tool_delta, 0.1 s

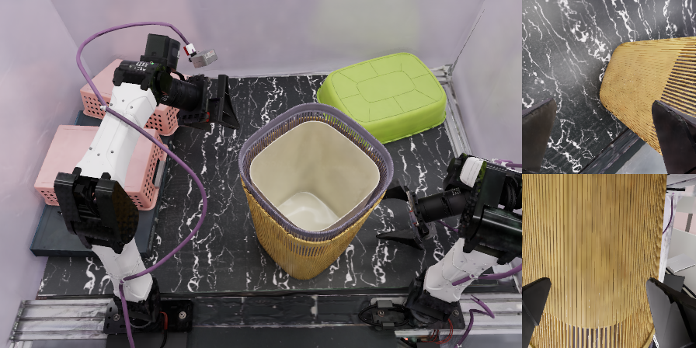R 245 827 385, -86 51 -4, 7 4 -100, 92. L -110 700 562, 64 71 30, 76 -53 -38, 92. Camera 952, -2 85 52, 100 3 0

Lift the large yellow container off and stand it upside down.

R490500498502496507499 L424522517494479433500
